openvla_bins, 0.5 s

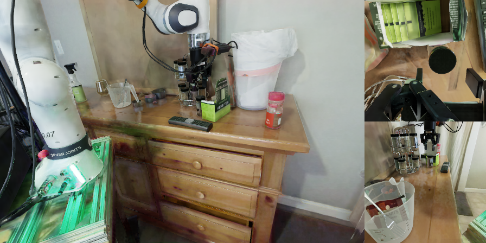R 77 -152 789, 6 88 48, -75 36 -56, 60. Camera 360, -10 -89 -45

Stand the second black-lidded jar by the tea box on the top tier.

128 128 128 128 128 128 175
